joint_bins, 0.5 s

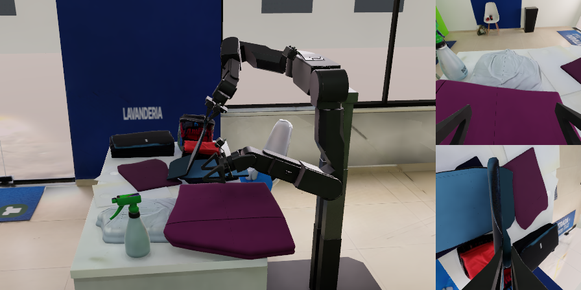R joints -95 43 115 -123 -51 -10 69, 412 -154 254, 53 -1 -85, 84 -14 53, 9. L joints -1 -5 1 113 6 0 -42, 446 229 176, 94 -1 -34, -1 -100 0, 99. Camera 552 1788 853, -9 -94 -34, -100 10 0

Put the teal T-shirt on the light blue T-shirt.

154 145 131 109 162 136 123 0 128 128 128 128 128 128 128 253
